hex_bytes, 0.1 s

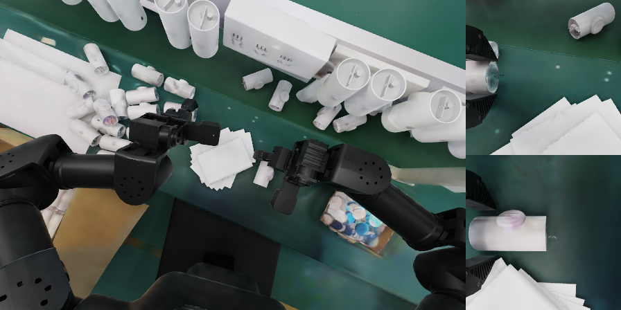R 112 745 38, -16 99 6, -92 -17 35, 63. L -125 690 175, 8 89 44, -18 45 -87, 43. Camera 764, 0 100 8, 100 0 0

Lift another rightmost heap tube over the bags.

80080080080080080067180F7F67E3809803802A95
